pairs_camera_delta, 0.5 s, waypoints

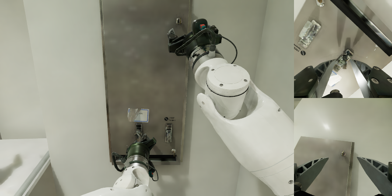R 123 -209 606, -13 -70 70, 98 -19 0, 78. L -30 163 783, 1 -29 96, -77 61 20, 38. Camera 550, 0 -96 -30

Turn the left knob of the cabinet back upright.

R: position x=+0 y=+0 z=+0 rotation rx=+0.0 ry=+0.0 rz=+0.0 grip=+1 | L: position x=-4 y=+0 z=+5 rotation rx=+0.0 ry=-0.4 rz=-0.6 grip=-22
